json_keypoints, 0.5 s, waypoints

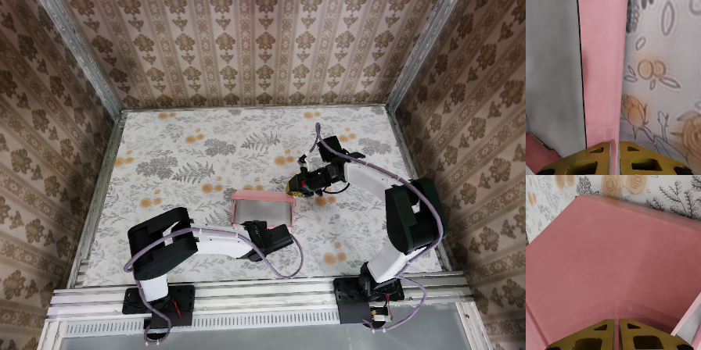R 291 -90 108, 0 76 -64, -1 -64 -76, 0. L 198 22 21, 61 0 -79, -79 2 -61, 0. Camera -146 25 935, 52 -3 -86, -5 -100 1
{"right": {"points": [290.9, -181.8, 185.8, 291.0, -83.6, 116.1, 290.8, -96.5, 100.8]}, "left": {"points": [124.9, 21.5, 116.2, 190.2, 21.9, 15.0, 206.0, 21.6, 27.2]}}

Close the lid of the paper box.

{"right": {"points": [287.4, -181.4, 184.8, 287.4, -83.6, 114.5, 286.9, -96.6, 99.3]}, "left": {"points": [115.1, 20.4, 122.3, 180.2, 22.4, 21.0, 196.0, 22.0, 33.2]}}
